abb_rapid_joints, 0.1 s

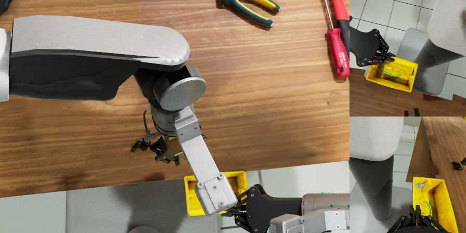R joints -70 52 27 -129 12 -21 60, 119 -148 24, 0 84 -54, 99 8 14, 2. L joints -98 15 106 -107 -30 16 -67, 212 -61 78, -30 -13 -95, -40 92 0, 10. Camera 151 0 845, 17 -7 -98, -1 -100 7
T_ROB_R: MoveAbsJ [-70.2,52.4,27.3,-128.6,12.2,-21.0,59.7], vmax, fine, tool0;
T_ROB_R: g_MoveTo 2.0;
T_ROB_L: MoveAbsJ [-97.8,15.5,105.8,-107.4,-29.5,16.1,-67.4], vmax, fine, tool0;
T_ROB_L: g_MoveTo 10.0;

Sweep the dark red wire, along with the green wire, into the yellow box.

T_ROB_R: MoveAbsJ [-72.7,51.5,32.1,-131.7,14.8,-19.0,62.2], vmax, fine, tool0;
T_ROB_R: g_MoveTo 0.0;
T_ROB_L: MoveAbsJ [-98.3,23.0,106.5,-108.6,-31.1,12.9,-68.1], vmax, fine, tool0;
T_ROB_L: g_MoveTo 10.3;
